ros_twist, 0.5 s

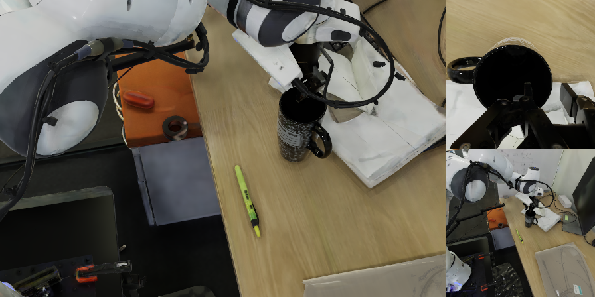R 573 313 158, 2 1 -100, -43 90 0, 39. Camera 318 -324 1011, 10 53 -84, 98 -19 0

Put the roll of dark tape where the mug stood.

twist: {linear: {x: -0.031, y: 0.009, z: 0.072}, angular: {x: -0.09, y: -0.13, z: 0.01}}
gripper: {position: 0.047}
